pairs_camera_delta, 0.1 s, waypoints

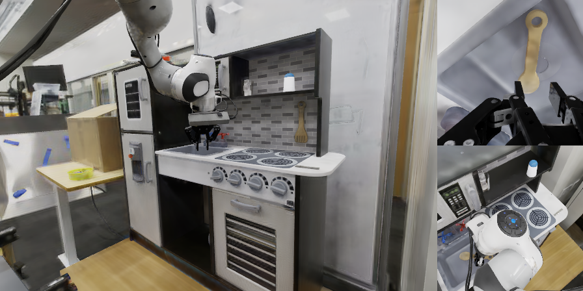R -65 6 854, -5 85 53, -98 7 -20, 36. Camera 146, -3 -99 -15

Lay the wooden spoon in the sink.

position x=-21 y=-22 z=-46 rotation rx=+0.1 ry=-0.4 rz=+0.7 grip=+1
